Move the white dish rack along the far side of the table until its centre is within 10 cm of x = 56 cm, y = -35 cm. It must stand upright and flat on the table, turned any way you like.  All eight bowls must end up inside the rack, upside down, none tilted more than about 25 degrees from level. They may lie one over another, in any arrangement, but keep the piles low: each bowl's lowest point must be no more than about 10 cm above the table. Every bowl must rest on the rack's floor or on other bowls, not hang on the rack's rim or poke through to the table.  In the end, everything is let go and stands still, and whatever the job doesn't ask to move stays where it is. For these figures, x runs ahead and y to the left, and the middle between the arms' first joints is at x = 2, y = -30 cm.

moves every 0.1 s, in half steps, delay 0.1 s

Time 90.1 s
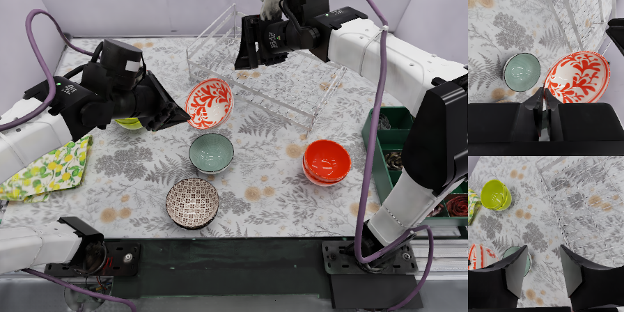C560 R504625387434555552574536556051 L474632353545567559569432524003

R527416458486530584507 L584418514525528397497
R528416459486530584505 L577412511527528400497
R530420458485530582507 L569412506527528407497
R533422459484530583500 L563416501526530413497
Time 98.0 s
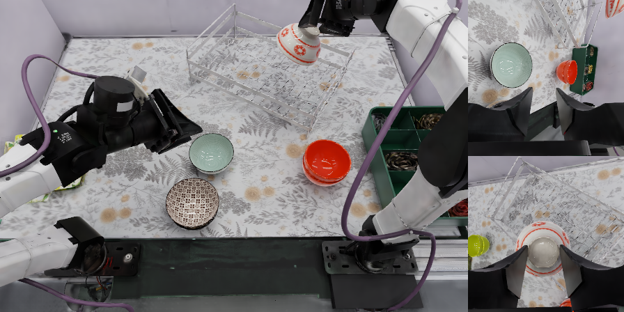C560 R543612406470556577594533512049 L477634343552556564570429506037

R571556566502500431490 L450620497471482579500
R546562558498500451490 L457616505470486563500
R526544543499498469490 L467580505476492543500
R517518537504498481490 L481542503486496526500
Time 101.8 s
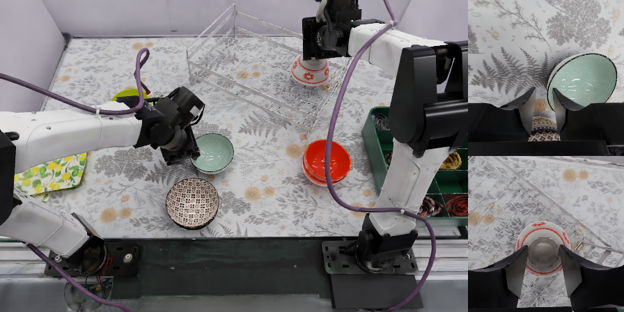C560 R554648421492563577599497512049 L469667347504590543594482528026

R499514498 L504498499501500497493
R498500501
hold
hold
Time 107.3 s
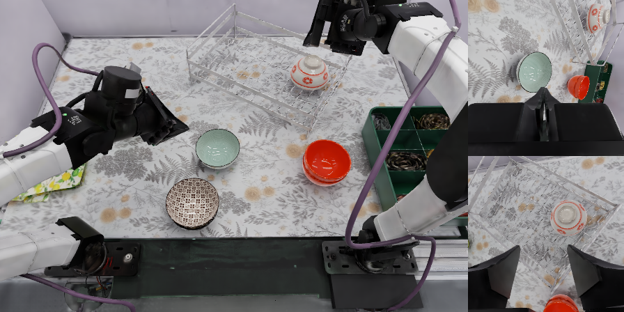C560 R549622400476559577595529508073 L471638351541563566572434519000

L507512488493496507514
L514524478487490513511
L524548457476480528532
L526574439463470542522
L510594447460466548522
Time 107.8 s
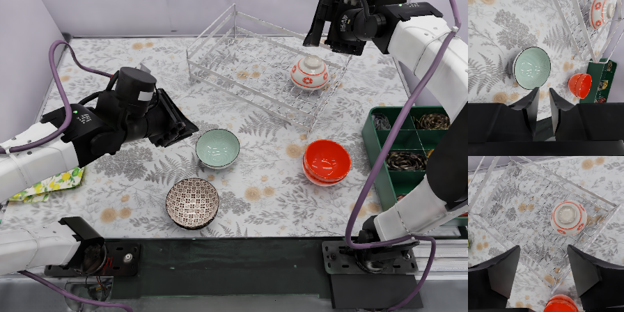C560 R549621400476559577595529508073 L477639348537568563576438521024

L485602464464464551508
L461588481473468542505
L458566487482476531500
L466534489492484520500
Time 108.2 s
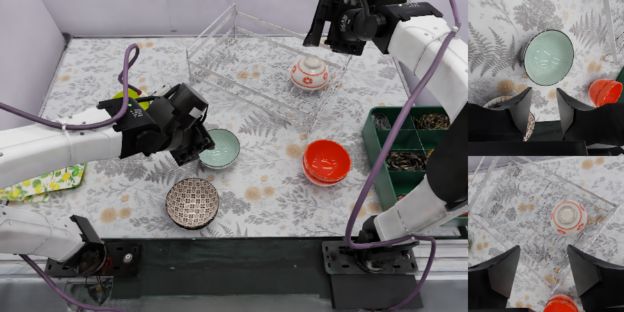C560 R549622400476559577595529508073 L480652343516583554583459538039

L473516489494490513500
L478512488496492512500
L479512487496494512500
L479514487496494512500
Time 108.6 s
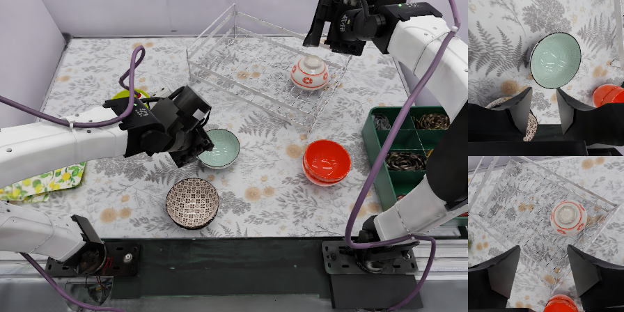C560 R549622400476559577595529508073 L479653343513584553582461541039

L479514487496496512500
L481512489497496509500
L486510493497496507500
L489506495
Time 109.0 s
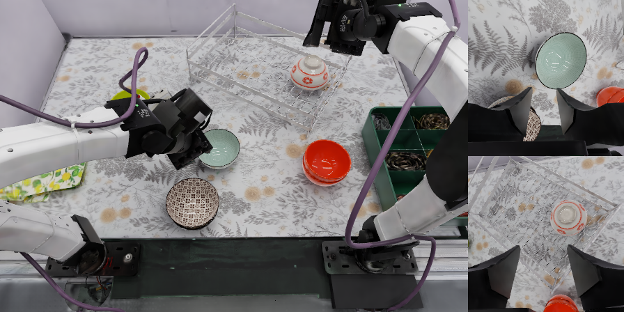C560 R549622400476559577595529508073 L477654342509585552583465543039

L495504496
L499504498
hold
hold
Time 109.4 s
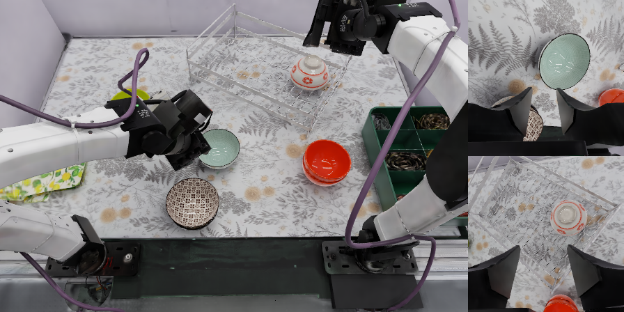C560 R549622400476559577595529508073 L476655342507585552583466544039

L498528511494498506500
L494552523492494513500
L493560529488494515500
L497546531492492510500
L502524535496492505500
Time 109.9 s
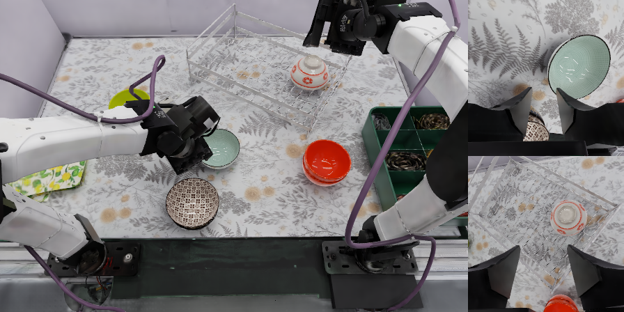C560 R549622400476559577595529508073 L475664342498589545585477548039

L508512538499494503500
L507506532500496500488
L504502524502496499488
L502494518505498497491
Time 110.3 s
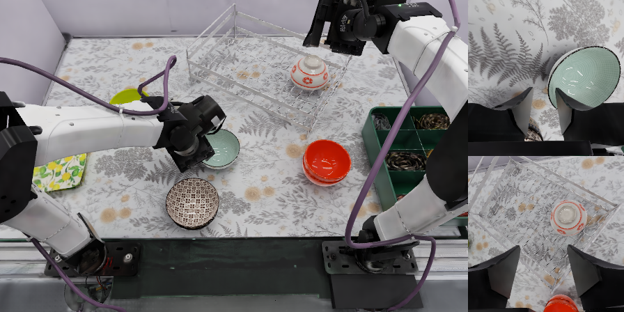C560 R549622400476559577595529508073 L475668345494590542585482550032

L504490517505498497500
L504490517504498495500
L503490515504498495500
L503490515504498495490
L505492511503500498490
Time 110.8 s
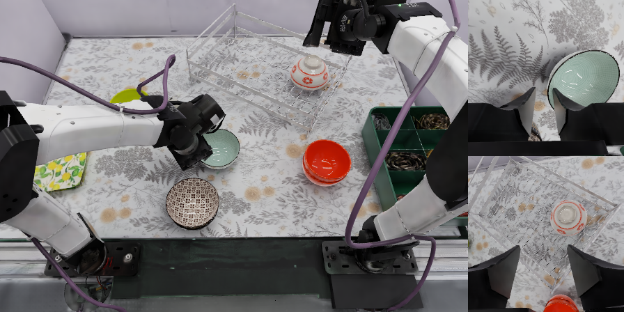C560 R549622400476559577595529508073 L475668346494590543584482551026

L504492507503502498493
L504496502
hold
hold
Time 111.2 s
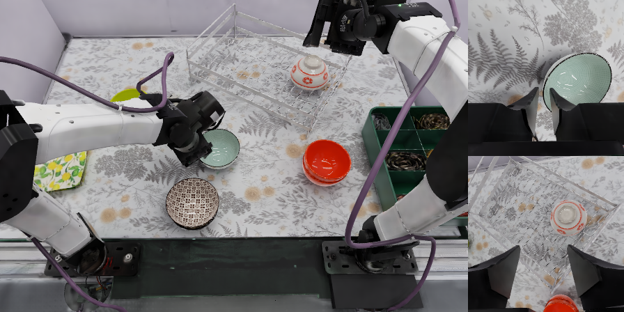C560 R549622400476559577595529508073 L476667347495590544584480551018

L498500497498500501481
L498500497498500501481
L498500497498500501490
L497502495
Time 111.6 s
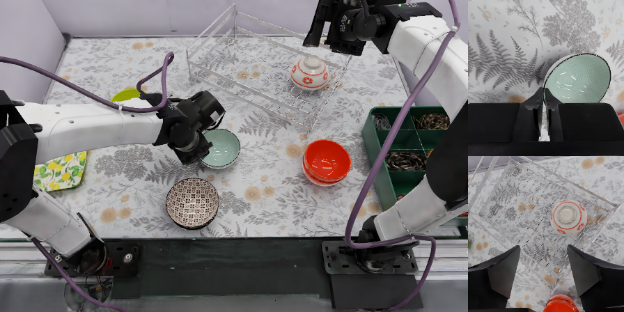C560 R549622400476559577595529508073 L476667347495589545584479551003

L497502495
L497502495
L497502495
L497502495
L497502495
L497502495
L497502495
L497502495
L497502495
L497502495
L498502497
hold
R507480493 L499478498506500494497
R513462487 L499456498511500488497
R503448469500500517500 L500410500522500476497
R495446450498502533500 L506370506535500462497
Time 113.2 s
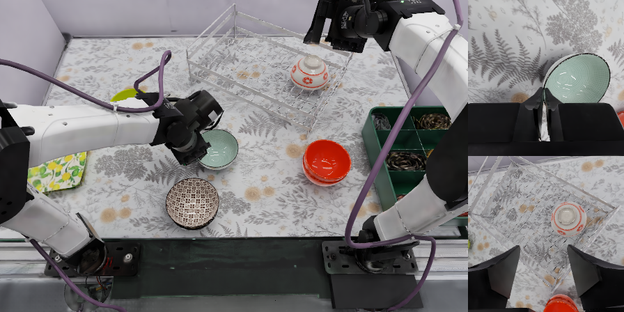C560 R549619400475558578595529509073 L474664346496589545584479550003

R483458435495502549500 L516350513541500446497
R470464426495504561500 L524350518541502436497
R457482425492502568500 L534388523530506427497
R451488434492502570500 L550418531523510419497
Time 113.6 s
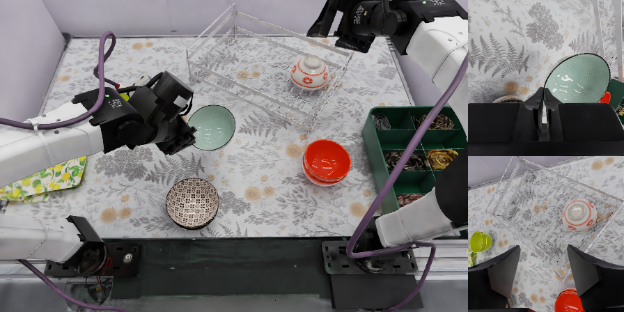C560 R547612393466552578589545508073 L473642346515579559576453544003

R451484441496504573500 L568434536517516411497
R452476446499504573500 L581426537520522405497
R454470446501506574500 L589406539525524397497
R453462447501504574500 L592386540530524391497
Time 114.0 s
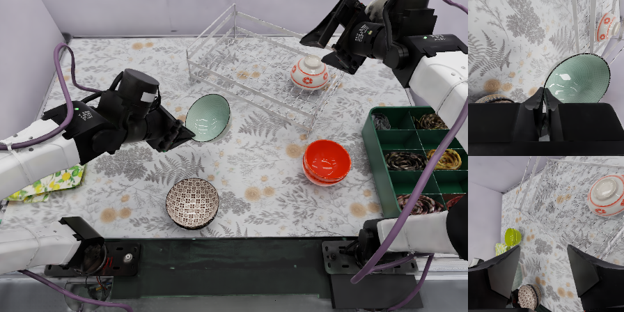C560 R541612384454543578571570504073 L475641348538571559559432544003

R453462447501504574500 L591370538533524388497
R453464447501502574500 L586362534535526387497
R452466446501502574500 L579360531536526392497
R450466444501502574500 L568360526534526396497
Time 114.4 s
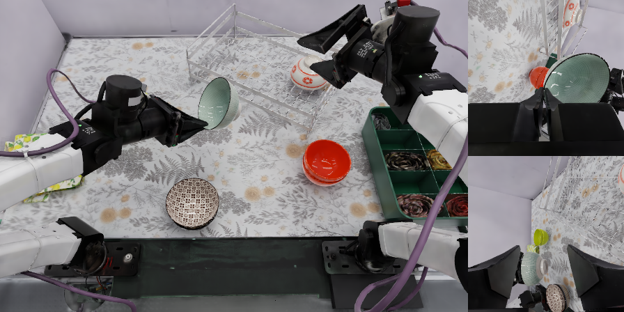C560 R536609378447526581546589502073 L483636352564548560529413540003

R452462446501502574500 L558364519534524403497
R457460447501504574500 L549364513534522407497
R448464455499500563500 L537370504536518421497
R438468462495494554500 L525380498535516433497
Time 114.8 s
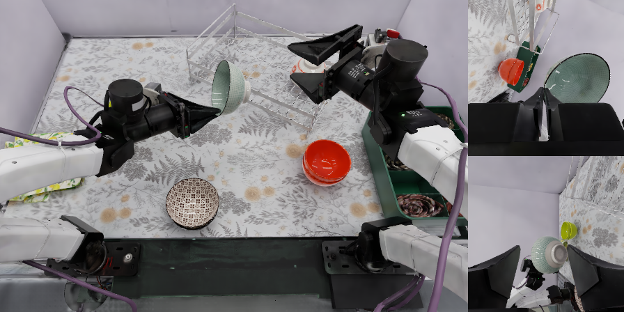C560 R527606369440509580517599502073 L491631357578525558502407538003

R436474476496490537500 L515390490533512449497
R443488487494490523500 L506400484532510462497
R463504498492494513500 L502416482530510470497
R474506501492496510500 L500432483525508476497
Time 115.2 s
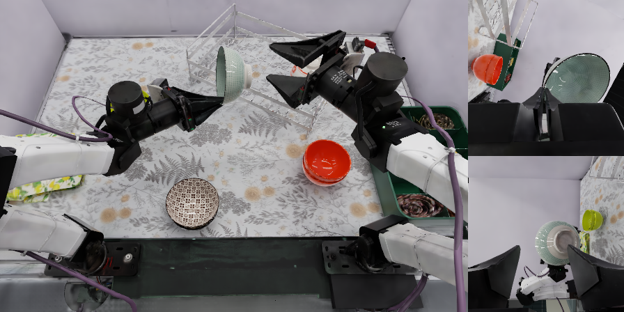C560 R516602364433500575501600502073 L493624359581509557487407534003

R488496501497500507500 L500442483523508480497
R496488501500500507500 L500450483519508482497
R501488502500502507500 L500452486520506484497
R501488502500502507500 L501454490520504487497
